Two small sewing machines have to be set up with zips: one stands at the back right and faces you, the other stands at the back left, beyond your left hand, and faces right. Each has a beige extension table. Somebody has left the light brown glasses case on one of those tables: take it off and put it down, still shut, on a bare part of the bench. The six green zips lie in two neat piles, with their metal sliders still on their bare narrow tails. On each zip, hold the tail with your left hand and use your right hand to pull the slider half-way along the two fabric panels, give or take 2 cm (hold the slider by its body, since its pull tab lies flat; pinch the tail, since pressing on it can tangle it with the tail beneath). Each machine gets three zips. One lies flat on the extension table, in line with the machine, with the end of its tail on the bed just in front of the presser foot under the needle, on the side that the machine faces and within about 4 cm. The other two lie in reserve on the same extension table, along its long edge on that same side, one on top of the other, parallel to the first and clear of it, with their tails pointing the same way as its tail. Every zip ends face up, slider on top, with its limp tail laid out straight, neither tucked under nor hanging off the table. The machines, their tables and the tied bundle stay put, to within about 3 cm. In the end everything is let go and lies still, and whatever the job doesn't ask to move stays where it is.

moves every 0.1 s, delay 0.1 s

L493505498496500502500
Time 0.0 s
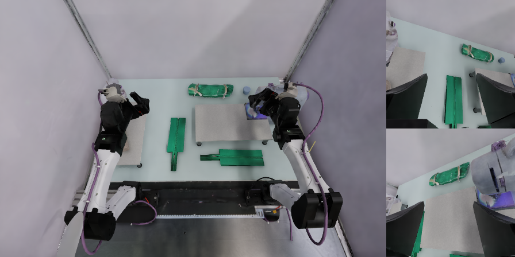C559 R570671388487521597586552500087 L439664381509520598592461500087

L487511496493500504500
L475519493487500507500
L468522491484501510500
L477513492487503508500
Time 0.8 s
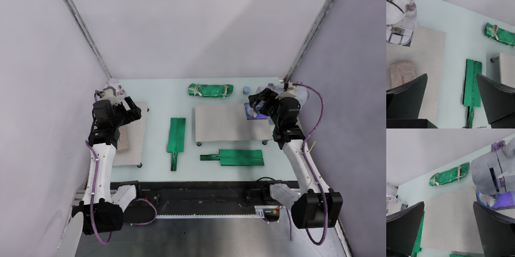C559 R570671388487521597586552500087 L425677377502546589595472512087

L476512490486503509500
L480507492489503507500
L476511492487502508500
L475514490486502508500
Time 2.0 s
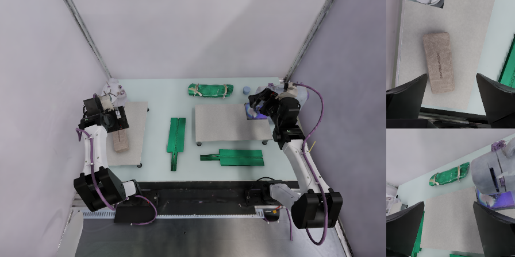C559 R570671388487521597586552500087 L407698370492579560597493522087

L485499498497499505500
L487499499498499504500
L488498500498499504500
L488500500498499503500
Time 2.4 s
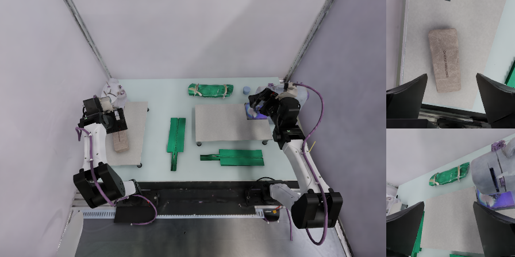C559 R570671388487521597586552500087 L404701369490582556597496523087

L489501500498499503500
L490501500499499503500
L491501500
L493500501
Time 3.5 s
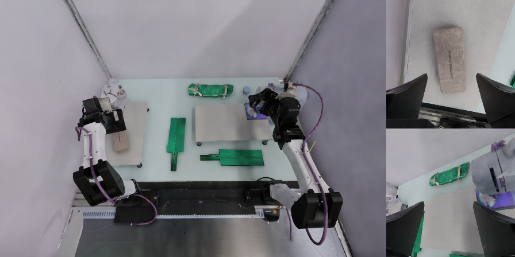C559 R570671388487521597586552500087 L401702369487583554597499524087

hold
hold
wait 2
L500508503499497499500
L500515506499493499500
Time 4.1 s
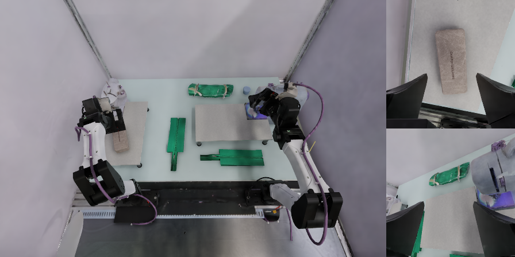C559 R570671388487521597586552500087 L401702369487583555597500524087

L500528507499493499500
L502532506500493499500
L503527507502495500500
L502520508503496500500
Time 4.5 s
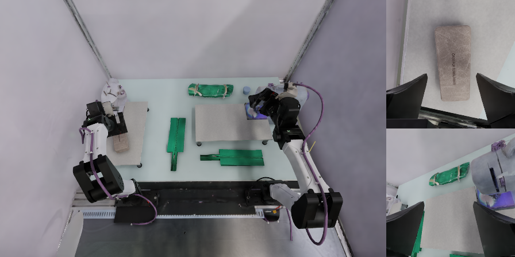C559 R570671388487521597586552500087 L400712369485585550596500528087

L501514510505497500500
L501512509504497500500
L502511507503498499500
L502508507503498499500
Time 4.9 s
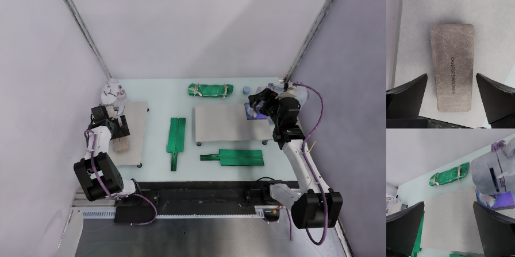C559 R570671388487521597586552500087 L400718369484584551596501529087

L502507506503498499500
L503507505503498499500
L504507504
L504506504
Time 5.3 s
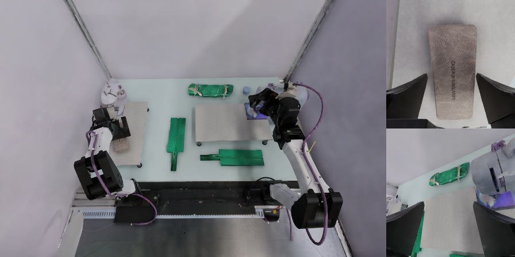C559 R570671388487521597586552500087 L400721370483584552596501530087

L503504504
L503502504
L503500504
L504499503
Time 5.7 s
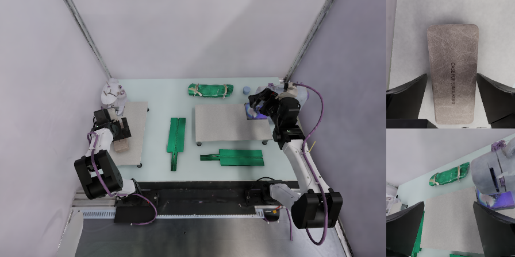C559 R570671388487521597586552500087 L400723370483583552595501530087

L504499503
L504499502
L503499502
L502500501
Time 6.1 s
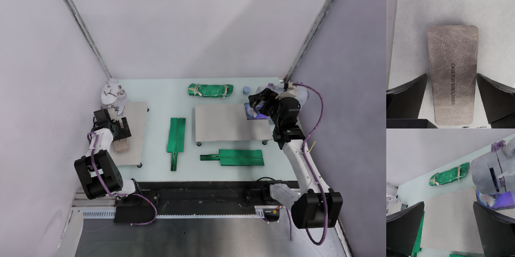C559 R570671388487521597586552500087 L400723370483583553595500531087

hold
hold
hold
L500500500500501500469
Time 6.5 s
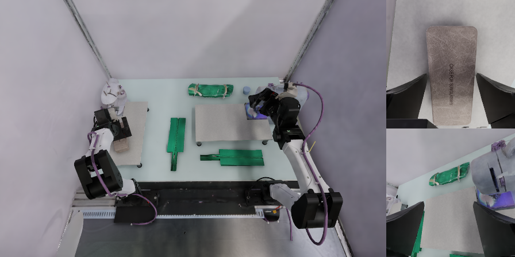C559 R570671388487521597586552500087 L401723371483583553595499532087

L500499501500501501469
L500500501500501501477
L500499500500501501489
L499499500500501500489
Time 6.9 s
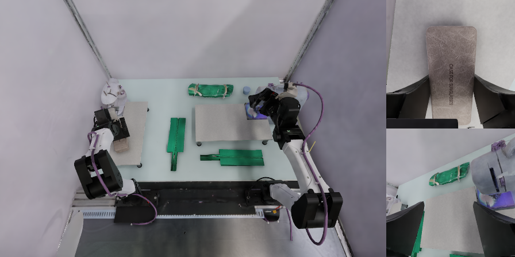C559 R570671388487521597586552500087 L401723371483583553595499532067

L499499500500501500489
L499499500
hold
L503490504
L505481507
L512474518500502501490
L518469529
L517471531
L519478532501498500490
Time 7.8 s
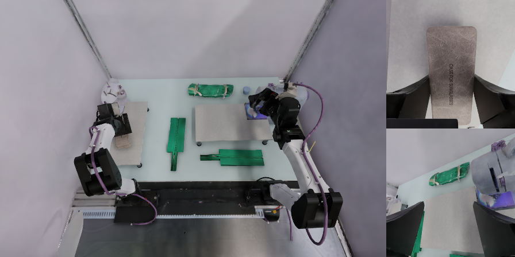C559 R570671388487521597586552500087 L405718376485583553596500527067

L519483531500497499490
L516486529500496499490
L518486533501497500490
L520486535502497500490
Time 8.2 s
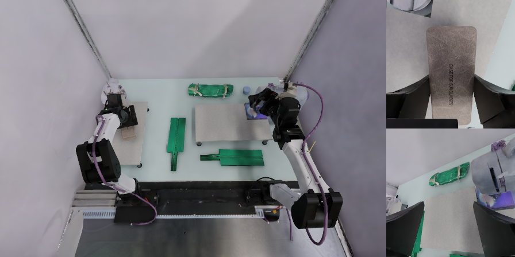C559 R570671388487521597586552500087 L412716385486584552597501524067

L518486533502497500490
L519488536503497500490
L520489536502497500490
L518489534502497500490
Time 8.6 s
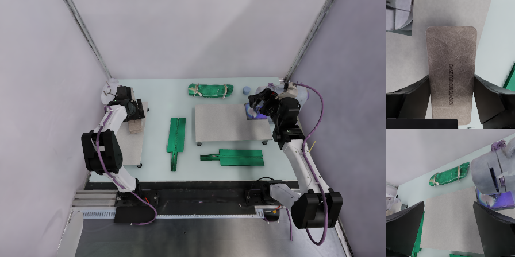C559 R570671388487521597586552500087 L420716395487584552597501522067

L519489536502496500490
L520490535503497500490
L518490533503497500490
L519492534502497500490
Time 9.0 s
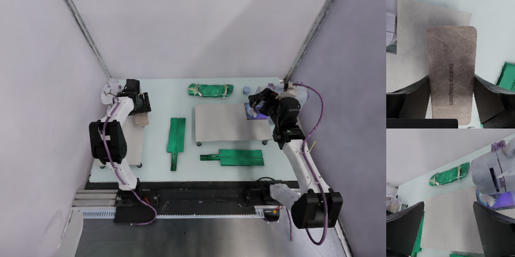C559 R570671388487521597586552500087 L427716406488584552598501522067

L519493535502497500490
L518493533502497500490
L519496534502497500490
L519497533501497500490
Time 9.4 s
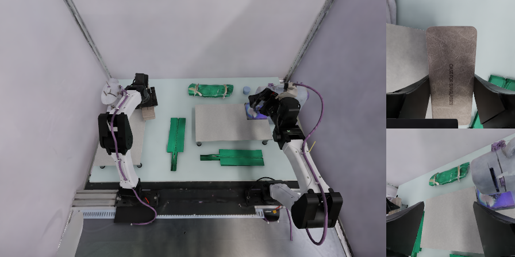C559 R570671388487521597586552500087 L434718417488584553598501520067

L518496532502498500490
L519500532
L518504530
L516503529501497500490
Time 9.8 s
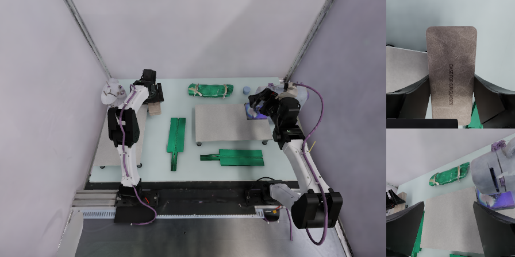C559 R570671388487521597586552500087 L441721427489584553598500519067

L515509529502497500490
L515512526
L513512523501498501490
L510512520
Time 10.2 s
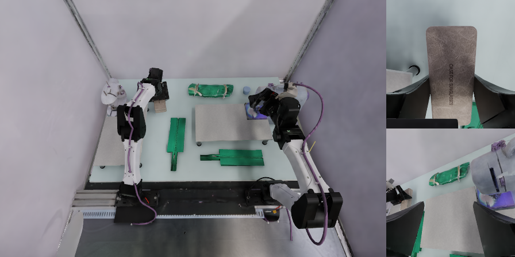C559 R570671388487521597586552500087 L447728435490584553598501518067

L506510515502498500490
L502507511502497500490
L501502511503497500490
L500499512505497500490
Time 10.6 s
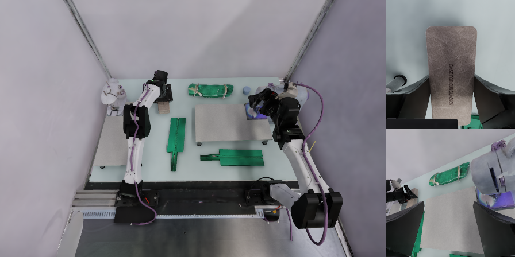C559 R570671388487521597586552500087 L451736437490586550599502517067

L499497513506497500490
L499495513506497499490
L498499510505497500490
L498502508503497500490
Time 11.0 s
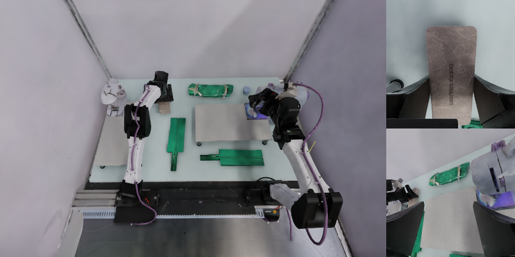C559 R570671388487521597586552500087 L451737439490585552599501517067

L499504506503497500490
L498505504502497500490
L497502504502497500490
L497501503502497500490
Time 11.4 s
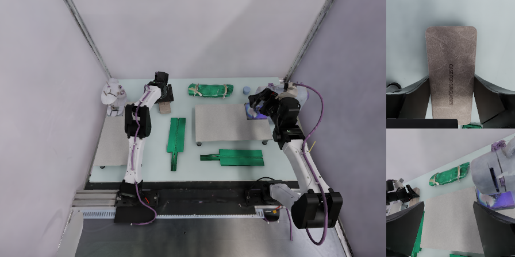C559 R570671388487521597586552500087 L451738440490584553599501517067

L497501503502497500490
L497501502501497500490
L497501502501497500490
L497501502501497500490
L498500502501497500490
L498500502
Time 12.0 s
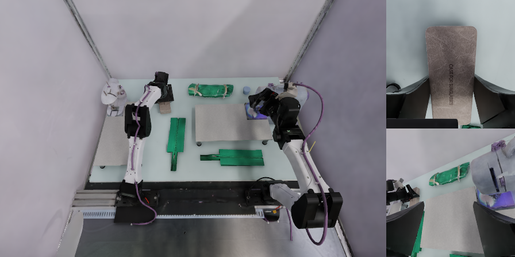C559 R570671388487521597586552500087 L451738440490584554598500518067

L498500501
L498500501
R500500500500500500460 L498500501500499501515
R500500500500500500460 L499500501500500501515
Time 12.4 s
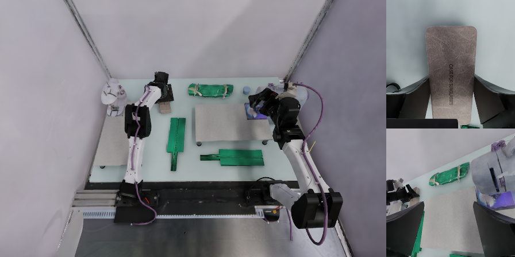C559 R570671388487521597586552500082 L451738441489584554598500519067

R500500500500500500460 L499500501500500501513
R500500500500500500467
R500500500500500500471 L501498500
R500500500500500500484 L501497500
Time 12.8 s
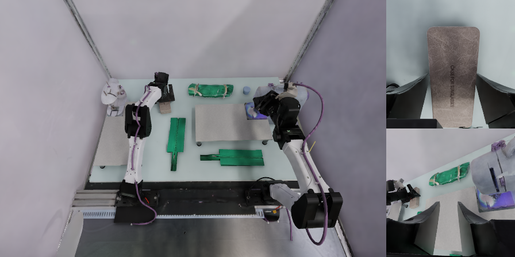C559 R570671388487521597586552500024 L451739441488584554598501520081

L501497500
L501497500
L501497500
L501497500
L501497500
L501497500
L501486499502501500500
L501474498503501500500
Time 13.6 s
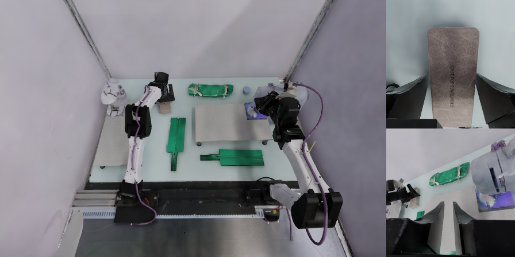C559 R570671388487521597586552500016 L451739441488583554598501520081

R492503497498499499500 L502461495505501501500
R484506494496498497500 L502447491507501501500
R479508491494497496500 L501436490509500501500
R470510488491496494500 L501433485509500502500
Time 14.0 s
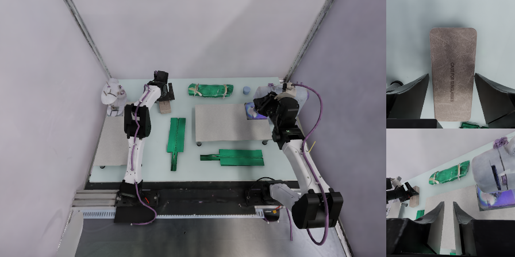C559 R568673388486523596586551500016 L451734441488582556598500520081

R467510485490497492500 L501439481508500502500
R464508484490497491500 L501450475505500503500
R476504489493499492500 L499468478502499503500
R479508491491501491500 L497472475501499503500
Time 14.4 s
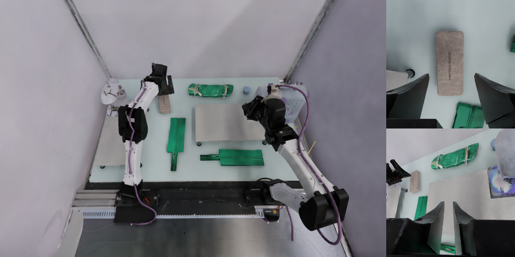C559 R555677382479533592588547503016 L453716438489577563598499519081

R478511491490501491500 L495472471501500502500
R470511488488500490500 L494469463501500502500
R475508489491500493500 L495469470
R478508489491502493500 L492469470503502501473
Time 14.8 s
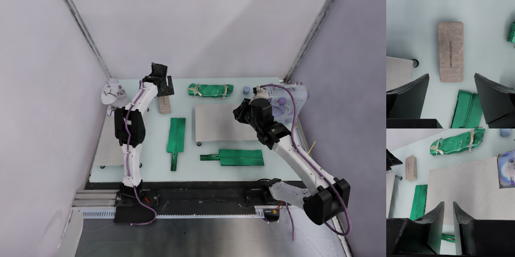C559 R545681378478544587592539504016 L453710430489577563598500518081

R478510489490503493500 L487475467502504502473
R468510487489502492500 L483484459500506502480
R474507490491501494500 L489485468501506501500
R477509489491503493500 L487483471502507500500
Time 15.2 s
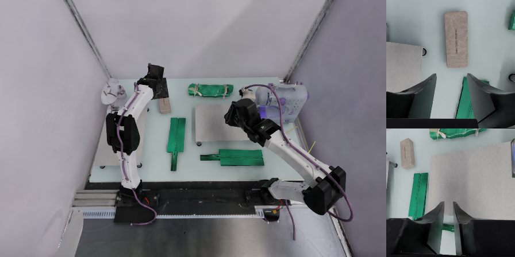C559 R534685374478554581594533504016 L451704420489577563599501515054

R478510489490504493500 L483483472502507499500
R470510487489503492500 L478488464500509499500
R475509488491502494500 L482490471501507499500
R478511488491503493500 L483489471501509499500
